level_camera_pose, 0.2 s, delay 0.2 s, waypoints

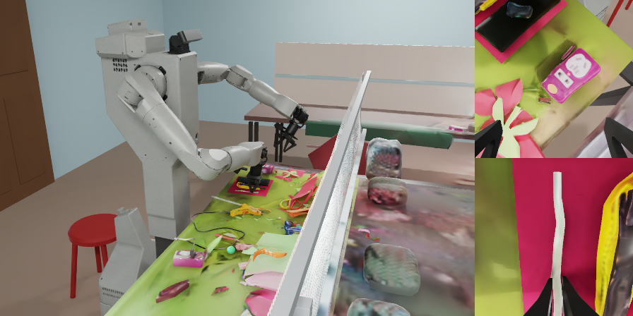R 73 865 1905, -16 99 5, 26 -1 97, 9. L 236 742 2200, -54 79 -29, -47 0 88, 89. Camera 881, 0 34 94, 100 0 0
R518716726484599505526499597009 L559686800446579471453500588089

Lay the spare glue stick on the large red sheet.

R518716726484599505526499596018 L559685800446579471452500588090
